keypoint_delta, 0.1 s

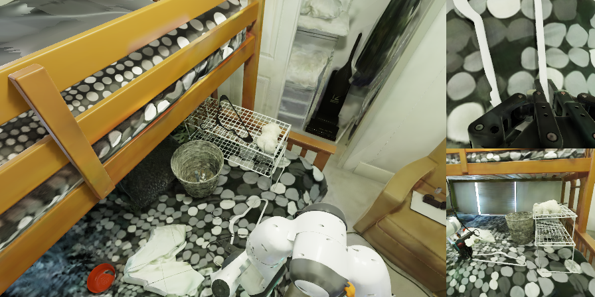R 79 1183 342, 26 83 50, 87 1 -48, 11. Camera 1213, 0 74 67, 100 0 0

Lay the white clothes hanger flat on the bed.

R504502500470498515520502489
